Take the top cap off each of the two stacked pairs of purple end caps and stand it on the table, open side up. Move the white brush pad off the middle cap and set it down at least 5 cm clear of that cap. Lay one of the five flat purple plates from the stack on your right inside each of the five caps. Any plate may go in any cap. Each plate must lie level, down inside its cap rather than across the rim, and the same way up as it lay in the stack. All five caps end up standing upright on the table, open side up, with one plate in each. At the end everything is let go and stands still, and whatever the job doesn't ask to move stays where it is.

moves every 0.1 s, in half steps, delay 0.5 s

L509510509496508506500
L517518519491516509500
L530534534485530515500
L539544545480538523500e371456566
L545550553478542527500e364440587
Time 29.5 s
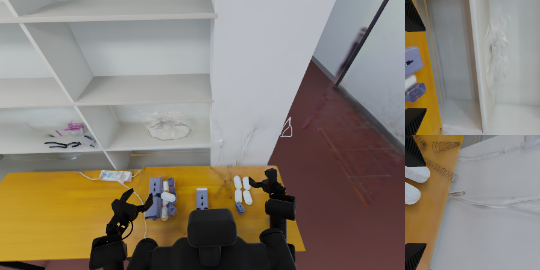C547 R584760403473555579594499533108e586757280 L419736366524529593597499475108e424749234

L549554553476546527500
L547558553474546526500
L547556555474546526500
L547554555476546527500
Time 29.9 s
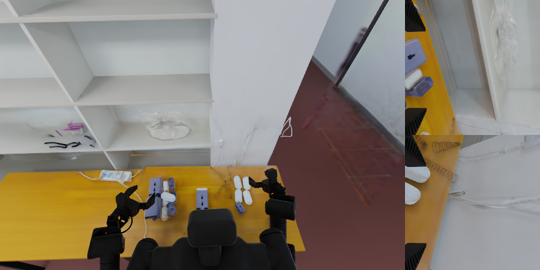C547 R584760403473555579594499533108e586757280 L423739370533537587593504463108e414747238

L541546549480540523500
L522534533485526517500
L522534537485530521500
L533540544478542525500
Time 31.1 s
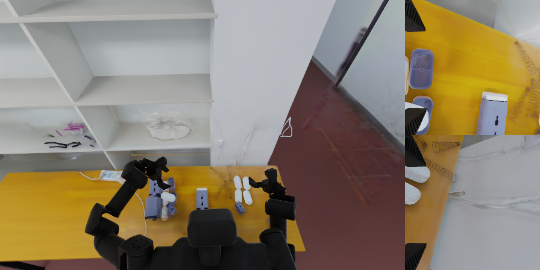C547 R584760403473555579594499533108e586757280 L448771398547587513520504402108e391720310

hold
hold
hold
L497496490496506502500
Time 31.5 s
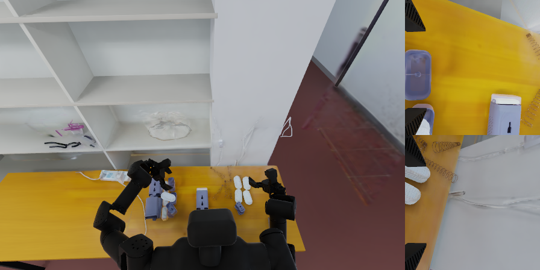C547 R584760403473555579594499533108e586757280 L449781400545589509516501401108e396723314

L495490482494510502500
L497490492
L494496500
hold
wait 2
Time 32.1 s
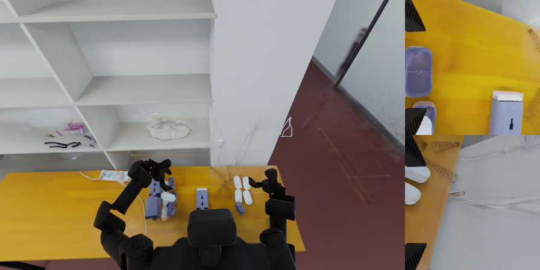C547 R584760403473555579594499533108e586757280 L449781398545589505513499401108e396723314

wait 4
L500500500500498500460
L500500500500498500460
L500500500500500498460
L500500500500500498460
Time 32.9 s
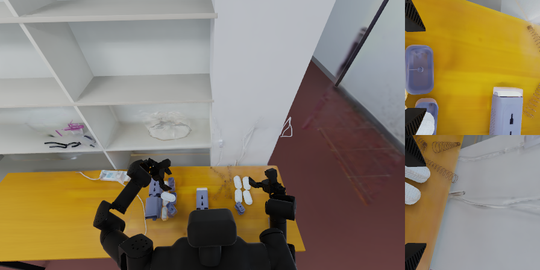C547 R584760403473555579594499533108e586757280 L449780397545589504512499401108e396722315

L500500500500498500460
L500500500500500500460
L502480498500500500460
L504460496
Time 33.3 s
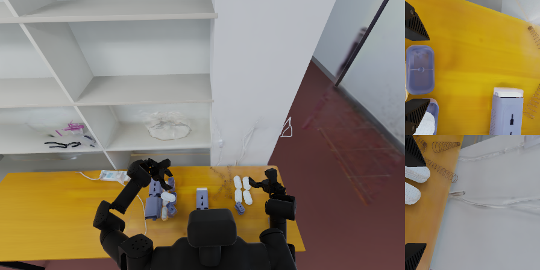C547 R584760403473555579594499533108e586757280 L449780397544590504513499401088e396722315

L536456472502504504490
L566464446502508506490
L591482426501512508490
L596496418501512508490
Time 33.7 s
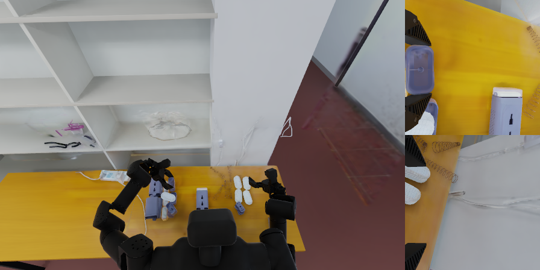C547 R584760403473555579594499533108e586757280 L449780397545589504513498401073e395722314

L594522418501514508490
L587542424501514508490
L555564452498508504490
L525574480
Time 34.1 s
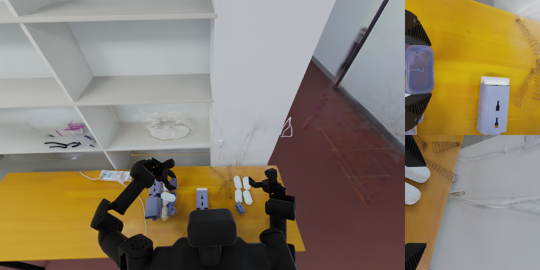C547 R584760403473555579594499533108e586757280 L457773390542591504511499401073e395721314

L502556494
L502534494
L502514500
L502506498
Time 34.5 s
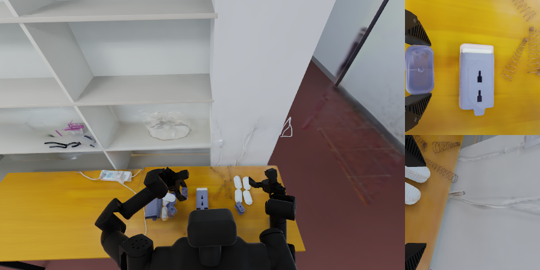C547 R584760403473555579594499533108e586757280 L472777377536593502504501400073e397724314

hold
hold
hold
L502500500502502500515
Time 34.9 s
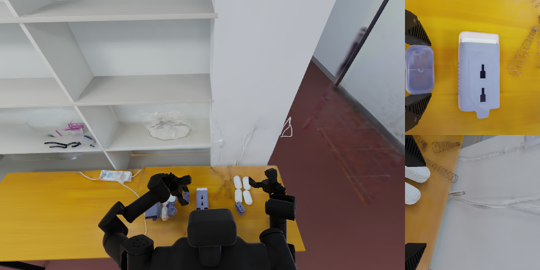C547 R584760403473555579594499533108e586757280 L475788374536593501503500400073e399729312

L502498500500502500515
L502478498500500500513
L502458502500500500506
L486428503
L466408506
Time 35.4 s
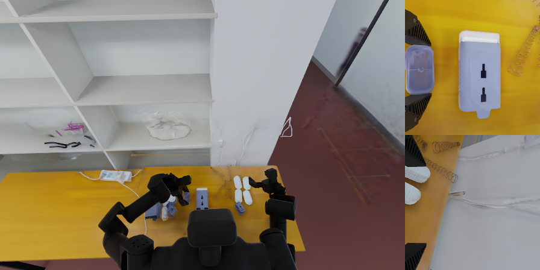C547 R584760403473555579594499533108e586757280 L475788374536593501503499400073e399729312

L431428510503512518500
L405460508502524536500
L387488505499526540500
L379500506500526538500
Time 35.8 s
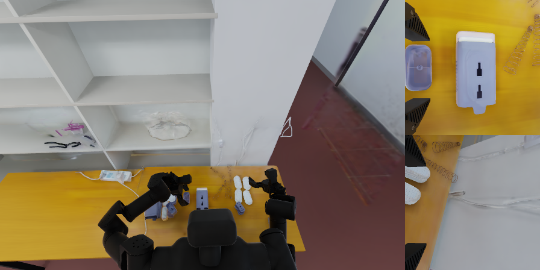C547 R584760403473555579594499533108e586757280 L475783373536593500502499400087e398727313

L404504504498518528500e474450494
L432502504499512518500e482456497
L462498504499506510500
L486500501
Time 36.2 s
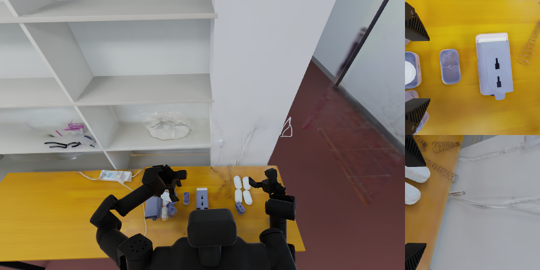C547 R584760403473555579594499533108e586757280 L460771374521598497491499400087e393716315

L498500500
hold
hold
L508512501498502496476
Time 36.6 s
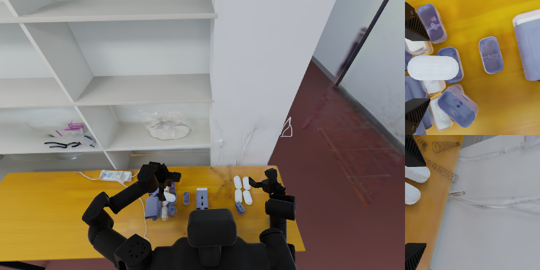C547 R584760403473555579594499533108e586757280 L443772374503600494479495402087e389708314

L516524501497502492476
L518536499496502494481
L514540499498502496492
L508534497e504498504
L504526496e502492504
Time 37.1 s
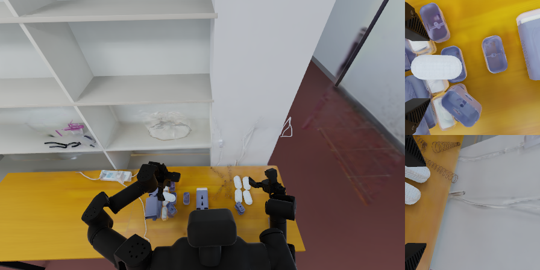C547 R584760403473555579594499533108e586757280 L442772374502600494478495403085e389708314

L498510502
hold
hold
hold
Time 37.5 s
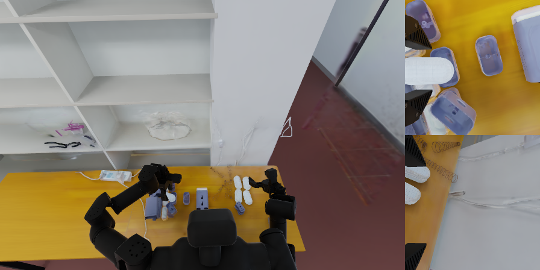C547 R584760403473555579594499533108e586757280 L446779375506600493477494403063e390710314

L502500500500500500460
L500500500500500500460
L500500500500500500460
L500498500500500500463
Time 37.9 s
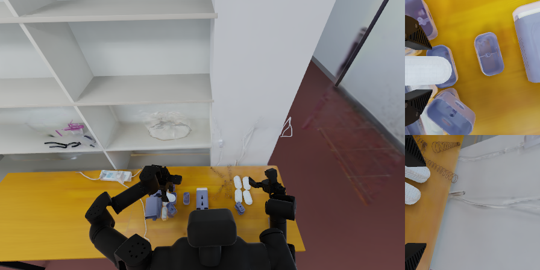C547 R584760403473555579594499533108e586757280 L446781374506600492477494403063e390709315

L500476500500500500463
L502454500500500500463
L535440516502498494490e509472523
L566436528503496490490e525474542
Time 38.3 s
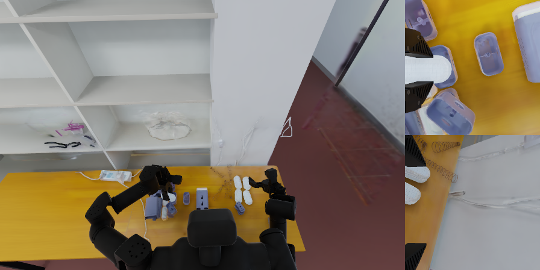C547 R584760403473555579594499533108e586757280 L446781374506599492477494403038e390709315

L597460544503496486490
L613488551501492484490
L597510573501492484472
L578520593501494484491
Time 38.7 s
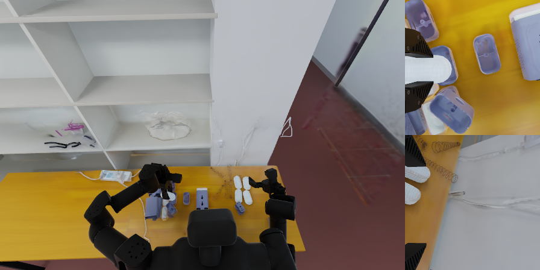C547 R584760403473555579594499533108e586757280 L447776375507599491477493403038e391708317

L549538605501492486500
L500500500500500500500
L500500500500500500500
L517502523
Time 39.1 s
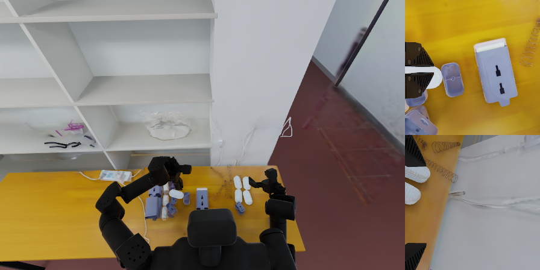C547 R584760403473555579594499533108e586757280 L467769384518598494480497402005e400707327

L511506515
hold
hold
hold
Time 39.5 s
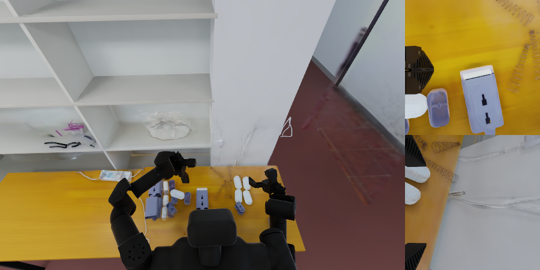C547 R584760403473555579594499533108e586757280 L474773395523597494483498401000e409710333

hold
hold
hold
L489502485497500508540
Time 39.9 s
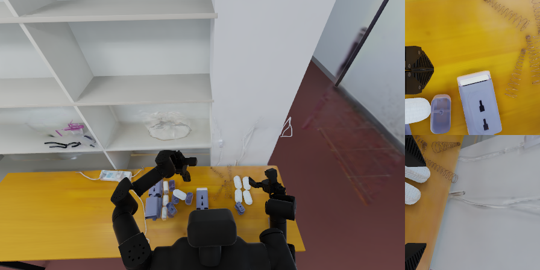C547 R584760403473555579594499533108e586757280 L477773398524597496482500402000e411710334

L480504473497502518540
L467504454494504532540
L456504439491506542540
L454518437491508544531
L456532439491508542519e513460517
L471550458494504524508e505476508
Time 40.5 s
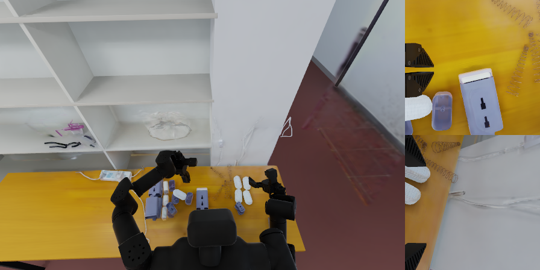C547 R584760403473555579594499533108e586757280 L476773397523597495482499402007e411710334

L477558480501502508500
L487548489
L493532489
L496514498
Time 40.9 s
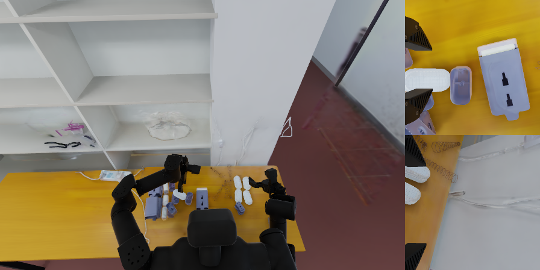C547 R584760403473555579594499533108e586757280 L466776384493599487481486403063e411705335

L498506500e502490504
Le502488504
L496496504
hold
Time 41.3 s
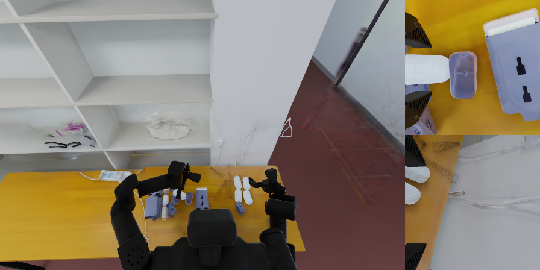C547 R584760403473555579594499533108e586757280 L463786379486598487481484403068e411704336

hold
hold
hold
L500500500500500500460
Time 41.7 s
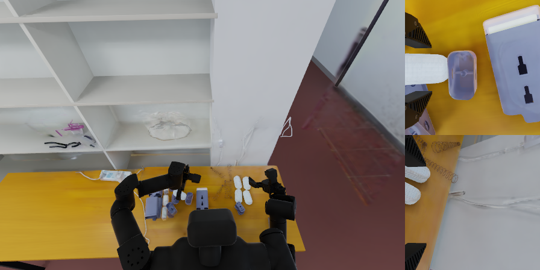C547 R584760403473555579594499533108e586757280 L462787379486598486481484403068e412703336

L502500502500500500460
L502498500500500500460
L502498500500500500460
L498482502500500498460e494476502
L494464502500500496460e486466499
L493434522503498492490
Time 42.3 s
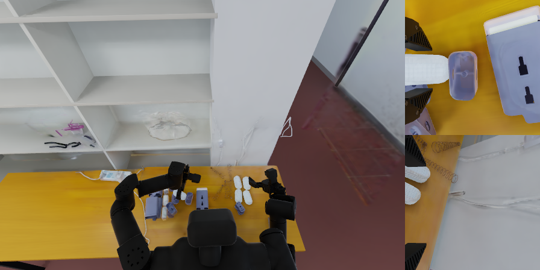C547 R584760403473555579594499533108e586757280 L462787379486598487481484403054e411703336

L500420530501498486490
L522446558504494468490
L539480575505492452490
L547510585501490448490
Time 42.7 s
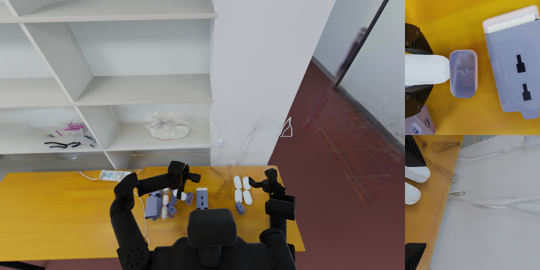C547 R584760403473555579594499533108e586757280 L462785379487598486481484403048e411701336

L554520594501488450490
L547542579501488458490
L536558562500492466490
L516570533499494480490
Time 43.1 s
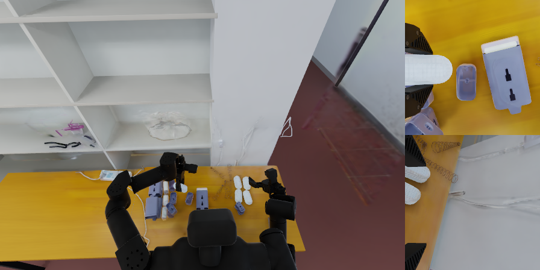C547 R584760403473555579594499533108e586757280 L466773387504599488480489403048e408698335

L505570514499496492490
L500550504
L500530502
L498514502
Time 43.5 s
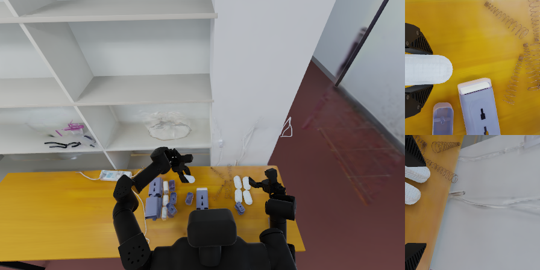C547 R584760403473555579594499533108e586757280 L476778404537592490483497402048e414707336

L500506498
hold
hold
L498504500
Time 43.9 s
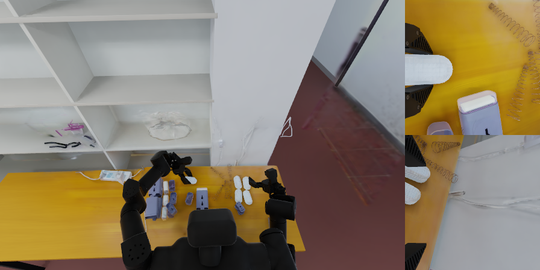C547 R584760403473555579594499533108e586757280 L478789407543590491485497401048e420713337

L498504500
hold
hold
hold
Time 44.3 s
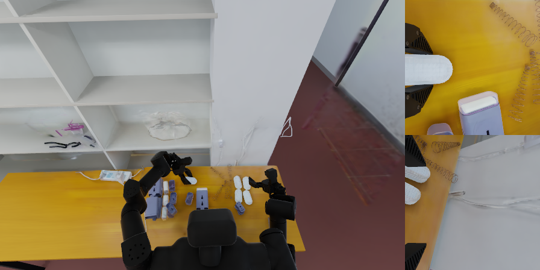C547 R584760403473555579594499533108e586757280 L478790407544590491485497401048e421714337

L500500500500500500540
L500500500500500500540
L500478500500498500540
L500456500500498500538
L497418490502498498525
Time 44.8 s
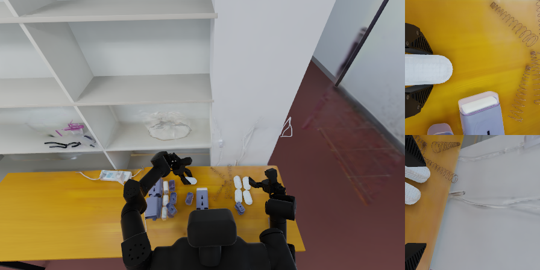C547 R584760403473555579594499533108e586757280 L478791407543590491485497401048e421714337

L493394478502496498515
L479418449500478496506
L473450422498460494500
L457484391496456494500
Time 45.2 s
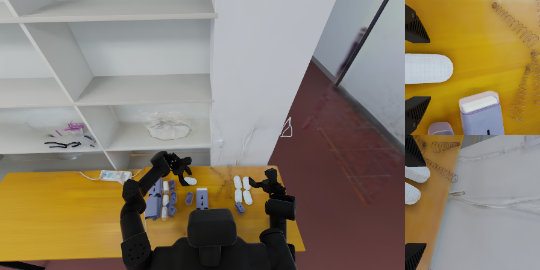C547 R584760403473555579594499533108e586757280 L477790407543590491486497401082e420713337

L460492377496460494500e402520381
L454498373496458494500e416514374
L458496375499458492500
L453498387496456494500
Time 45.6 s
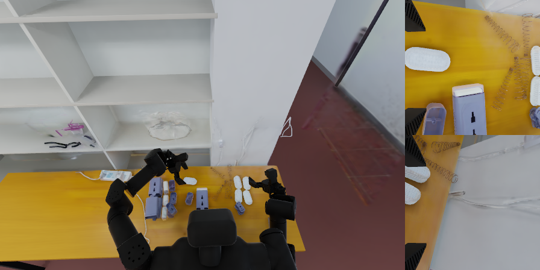C547 R584760403473555579594499533108e586757280 L473773400546589497501497400108e404707329

L455502395496452496500
L463522417498468498500
L472542434498484500500
L491542459496492498500
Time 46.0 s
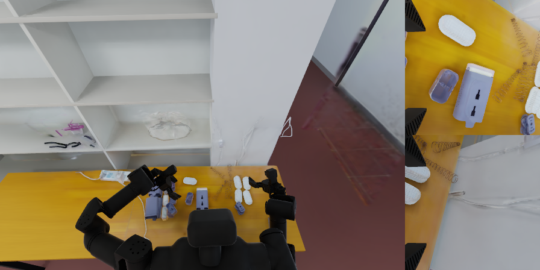C547 R584760403473555579594499533108e586757280 L463772377549587512534494406108e384708305

L499534480
L502516494
L502506496
hold
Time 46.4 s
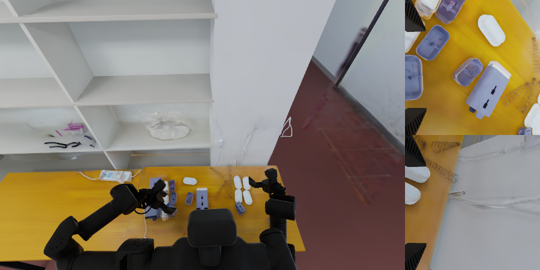C547 R584760403473555579594499533108e586757280 L454774359546585525559492420108e374697283

hold
hold
hold
L504500500498500500460
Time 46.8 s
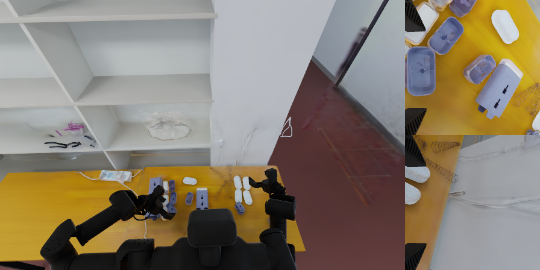C547 R584760403473555579594499533108e586757280 L453779356546585525561490421108e373694280

L504500500498500500460
L502498504502500500460
L500498502502498500460
L498500498500500502460
L500500494498500500460
L506480496498500500460
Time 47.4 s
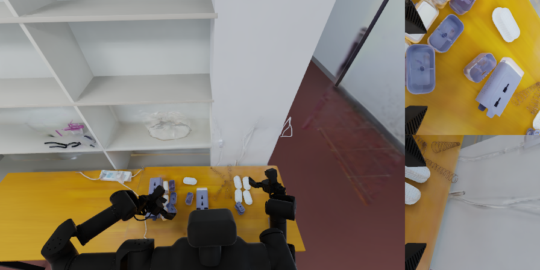C547 R584760403473555579594499533108e586757280 L454780355546585524561489421096e373695280

L510460499
L550458499502506504490
L591470494502510506490
L623480486502512506490
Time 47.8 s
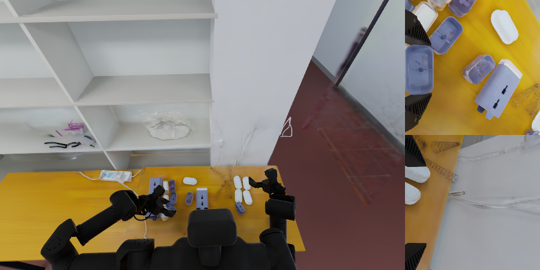C547 R584760403473555579594499533108e586757280 L453779356546585525561490422073e373695280

L623488490503512508490
L629492488504514506490
L623496488502512506490e593564614
L623500484499512508490
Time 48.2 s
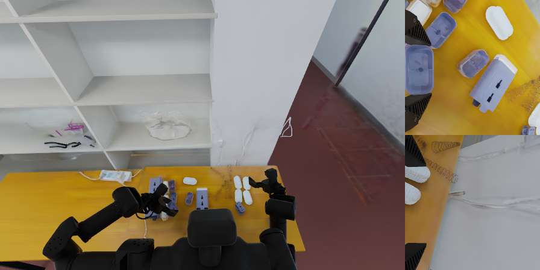C547 R584760403473555579594499533108e586757280 L460774354544587523560490421073e375699285

L623502486499512508490
L623502484499512510490
L621502484499512510490
L615522487499512510490
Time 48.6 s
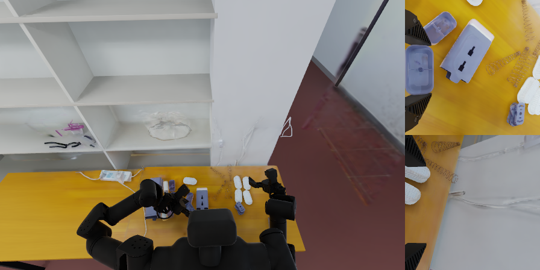C547 R584760403473555579594499533108e586757280 L486772351541588521554495416074e389716307

L607540489499510510490
L563564492500506506490e565514516
L520578497e521526491
L498560496
